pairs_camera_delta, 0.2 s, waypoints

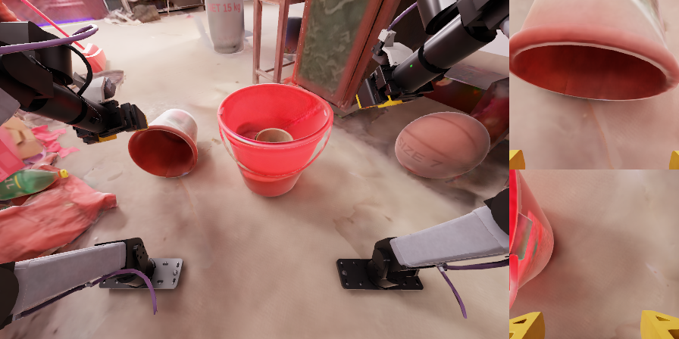R 281 -159 427, -13 20 97, 98 -14 16, 45. L -322 -99 451, 3 7 100, 96 -29 -1, 71. Camera 562, -1 -64 -77

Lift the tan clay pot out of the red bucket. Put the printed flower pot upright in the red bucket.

R: position x=-23 y=-18 z=+2 rotation rx=+2.3 ry=-0.6 rz=-0.9 grip=-1 | L: position x=+4 y=-16 z=+4 rotation rx=+9.2 ry=-1.3 rz=-8.7 grip=-1
